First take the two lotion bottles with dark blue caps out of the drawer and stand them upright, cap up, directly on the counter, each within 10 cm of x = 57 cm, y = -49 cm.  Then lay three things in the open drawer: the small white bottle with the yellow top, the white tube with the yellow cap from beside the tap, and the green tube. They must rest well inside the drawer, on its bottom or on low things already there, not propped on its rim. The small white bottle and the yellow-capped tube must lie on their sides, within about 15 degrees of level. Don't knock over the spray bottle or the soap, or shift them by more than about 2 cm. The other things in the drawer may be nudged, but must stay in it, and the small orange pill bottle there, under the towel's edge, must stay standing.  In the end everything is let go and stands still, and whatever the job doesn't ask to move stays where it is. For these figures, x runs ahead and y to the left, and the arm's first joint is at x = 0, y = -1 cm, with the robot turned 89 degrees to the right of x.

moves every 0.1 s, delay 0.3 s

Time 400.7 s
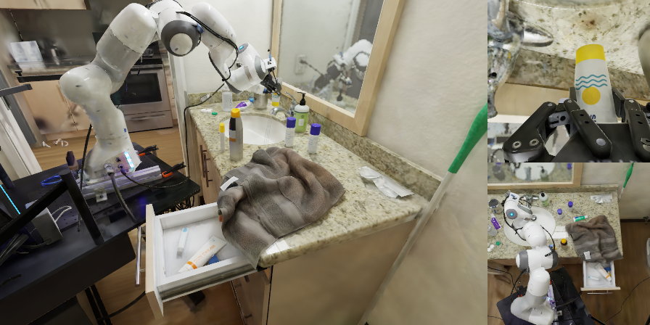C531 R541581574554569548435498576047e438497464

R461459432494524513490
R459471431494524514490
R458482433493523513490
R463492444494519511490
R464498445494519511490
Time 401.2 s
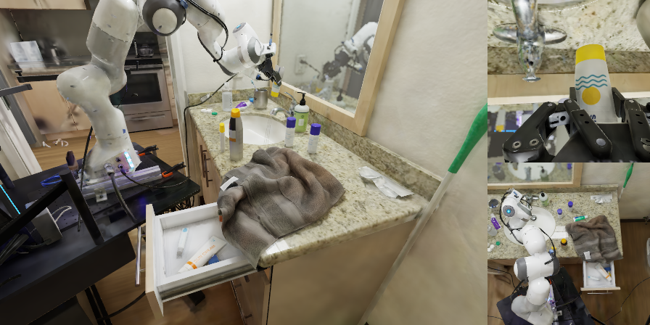C531 R539565562555574538454489588047e429484459

R465500445495520512490
R469501452495517510490
R468499450496518510490
R467499447496520511490
R470500453496517509490
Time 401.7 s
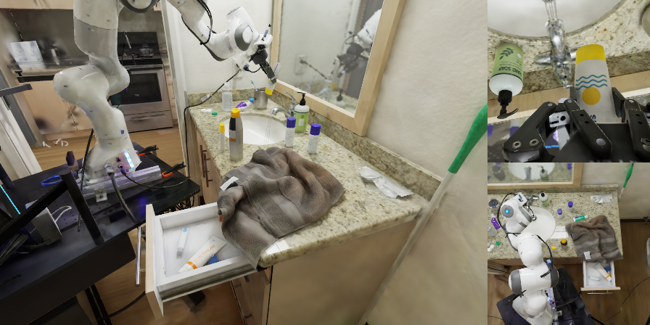C531 R531559545551582525478484596047e415473456

R469499450495518510490
R467499448496520511490
R470500454495517509490
R469500451495517509490
R467500449496518510490
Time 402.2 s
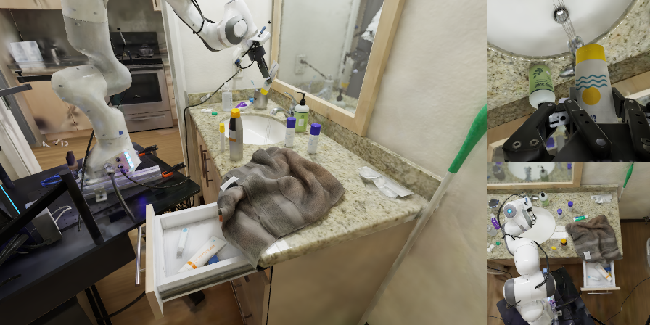C531 R525556531544588517503479598047e404466457

R470502454495515509490
R469501451495516510490
R467501449496518511490
R470502455496515509490
R470500452497516509490
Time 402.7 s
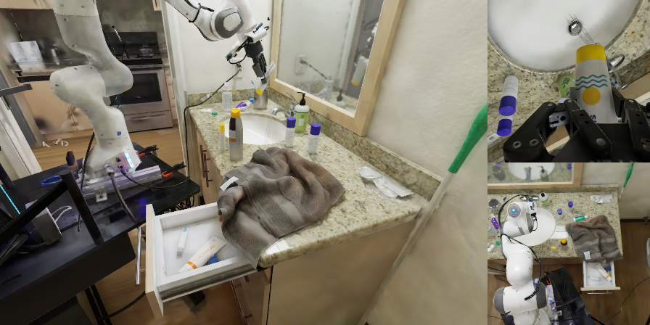C531 R520554520538591512523478595047e393462460

R468501449498518511490
R471502455497515510490
R470501453498516510490
R468501452499518511490
R470502458499516510490
